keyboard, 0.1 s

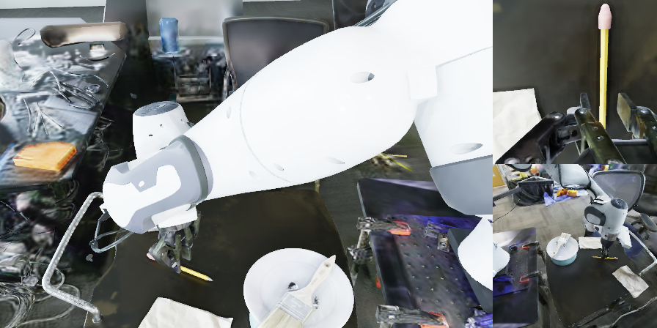R -134 598 516, 1 100 -2, 46 1 89, 35. Camera 633, 0 57 82, 100 0 0

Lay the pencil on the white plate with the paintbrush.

> f2
